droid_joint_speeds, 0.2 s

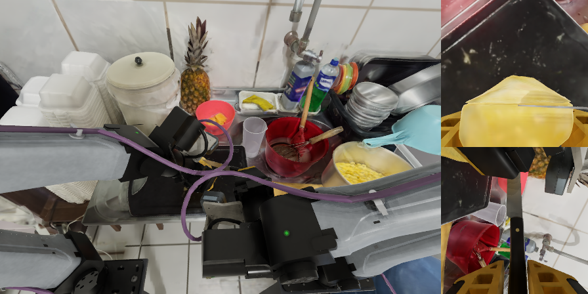R joints 91 69 37 -55 71 -17, 153 -76 166, 95 4 -32, 30 25 92, 15. L joints -46 75 39 -20 -3 -5, 228 32 82, 42 -35 -84, -64 -77 0, 63. Camera -80 7 532, 66 -6 -75, -5 -100 4

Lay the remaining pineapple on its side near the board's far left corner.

[0.00, 0.03, -0.05, 0.09, 0.00, -0.01, 1.00, 0.00, 0.00, 0.00, 0.00, 0.00, 0.00, 0.38]
